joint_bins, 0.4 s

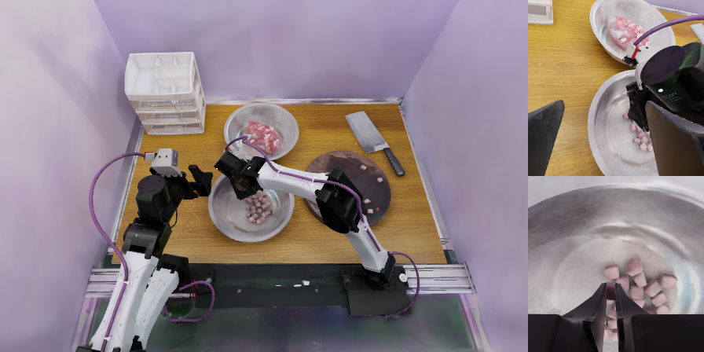R joints 58 129 106 -44 15 29, 285 109 54, 41 19 -89, 43 -90 1, 9. L joints -11 30 36 -19 4 -17, 251 236 247, 94 -25 -25, -17 -94 30, 86. Camera -169 45 965, 50 -1 -87, -1 -100 0

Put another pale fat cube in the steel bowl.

128 128 128 128 129 128 114 128 128 128 128 128 128 255
